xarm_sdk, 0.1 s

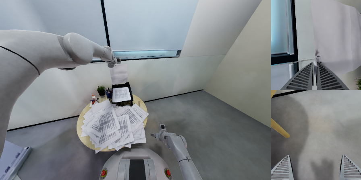R 425 -227 -89, 49 0 -87, -2 -100 -1, 119. L 934 281 477, 86 19 -48, -47 -10 -88, 8. Base. Camera 47 24 756, 82 -2 -58, -1 -100 2
right.set_servo_cartesian([425.4, -227.0, -88.6, -179.3, -29.1, -1.3])
right.set_gripper_position(839)
left.set_servo_cartesian([933.7, 281.2, 476.9, -118.4, -0.1, -77.7])
left.set_gripper_position(57)
base.move(0.0, 0.0, 0.0)

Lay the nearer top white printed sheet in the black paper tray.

right.set_servo_cartesian([425.3, -227.0, -88.8, -179.3, -29.2, -1.3])
left.set_servo_cartesian([934.2, 281.7, 467.7, -118.3, 0.0, -77.6])
left.set_gripper_position(35)
base.move(-0.1, -0.1, 0.0)
